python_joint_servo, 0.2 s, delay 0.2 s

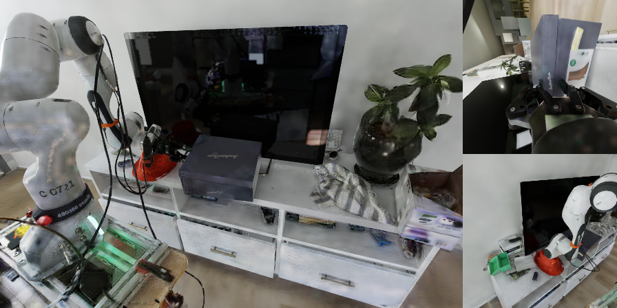R joints 40 48 -11 -117 -69 108 81, 492 9 127, 29 -92 -26, 1 28 -96, 50. Camera -167 -636 695, 71 45 -54, 50 -86 -6
arm.servo_j([0.707, 0.846, -0.192, -2.048, -1.210, 1.890, 1.414])
arm.gripper.move(0.050)

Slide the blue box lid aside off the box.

arm.servo_j([0.687, 0.713, -0.195, -2.146, -1.232, 1.926, 1.376])
arm.gripper.move(0.011)
